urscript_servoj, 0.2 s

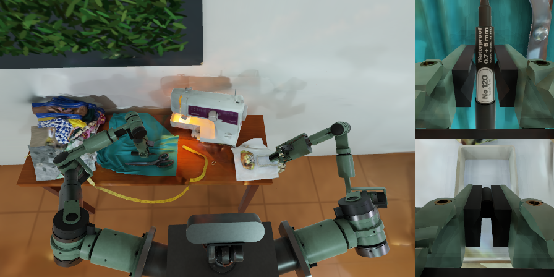R joints 118 -60 -79 -86 78 108 -67, 423 -314 94, -1 64 -77, 100 2 0, 7. L joints 31 61 -33 -89 -66 96 29, 502 332 40, 1 2 -100, -100 4 -1, 15. Camera -100 42 1231, 49 -3 -87, -4 -100 1
servoj([2.0624, -1.0454, -1.3786, -1.5018, 1.3633, 1.8890, -1.1643]) # right
rq_move(232) # right
servoj([0.5418, 1.0625, -0.5793, -1.5576, -1.1540, 1.6791, 0.4991]) # left
rq_move(204) # left

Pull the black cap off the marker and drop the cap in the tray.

servoj([2.0354, -1.0524, -1.3831, -1.4697, 1.3538, 1.8603, -1.2109]) # right
rq_move(255) # right
servoj([0.5535, 1.0621, -0.5763, -1.5563, -1.1427, 1.6606, 0.5064]) # left
rq_move(255) # left
